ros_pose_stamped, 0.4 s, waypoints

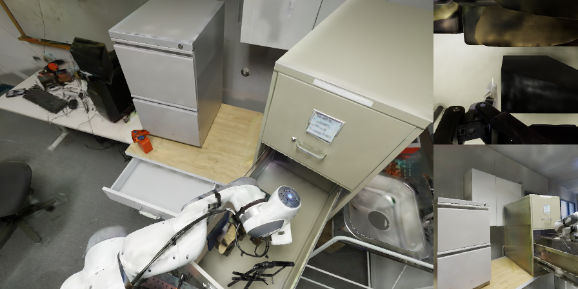R 439 -401 196, 0 5 -100, 96 -26 -1, 82. Camera 96 -345 1110, 58 25 -77, 40 -92 0
pose: {position: {x: 0.4388, y: -0.4014, z: 0.1957}, orientation: {x: -0.794, y: -0.607, z: -0.015, w: 0.017}}
gripper: {position: 0.0823}

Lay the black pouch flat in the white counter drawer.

pose: {position: {x: 0.4368, y: -0.3968, z: 0.1953}, orientation: {x: -0.800, y: -0.600, z: -0.020, w: 0.015}}
gripper: {position: 0.0817}
